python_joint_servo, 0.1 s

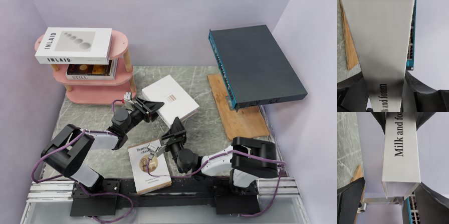R joints 77 91 23 69 57 -93, 226 -41 199, 94 35 1, -2 2 100, 75. L joints -33 89 27 62 12 -90, 310 22 214, 70 -71 2, -2 1 100, 41. Camera -179 8 966, 52 -2 -85, -2 -100 2
right.servo_j([1.343, 1.584, 0.399, 1.201, 0.987, -1.615])
right.gripper.move(0.075)
left.servo_j([-0.573, 1.551, 0.469, 1.088, 0.218, -1.562])
left.gripper.move(0.041)

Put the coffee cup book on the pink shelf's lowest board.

right.servo_j([1.471, 1.508, 0.344, 1.226, 1.145, -1.617])
left.servo_j([-0.573, 1.551, 0.469, 1.088, 0.218, -1.563])
left.gripper.move(0.032)
